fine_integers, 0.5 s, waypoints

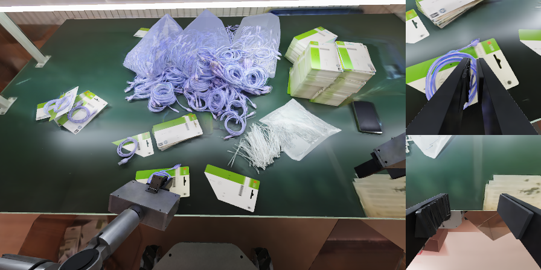R 339 -443 136, -2 1 -100, 0 -100 -1, 72. L 332 120 31, 62 -18 -77, -27 -96 0, 8. Camera 194 -9 552, 52 3 -86, 2 -100 -2
33852,-44261,13619,-31291,76,277,7198,33223,11970,3142,28392,-3889,10300,849

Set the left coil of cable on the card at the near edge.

33854,-44259,13621,-31293,78,286,7198,33364,12148,2562,28416,-3831,10335,428
